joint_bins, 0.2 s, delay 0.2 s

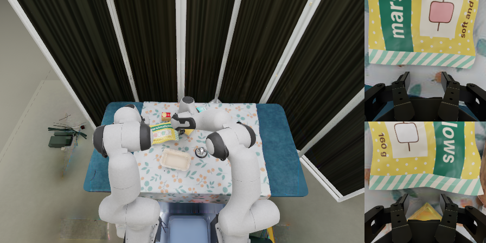R joints 14 43 13 -97 -2 141 -118, 606 69 26, -3 13 -99, 99 15 0, 51. L joints -2 25 11 -128 -18 152 54, 534 338 30, 1 -7 -100, -96 -27 1, 51. Camera -155 23 1248, 56 3 -83, 5 -100 0

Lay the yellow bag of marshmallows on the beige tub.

128 128 128 128 128 128 128 154 127 128 128 128 127 128 128 153
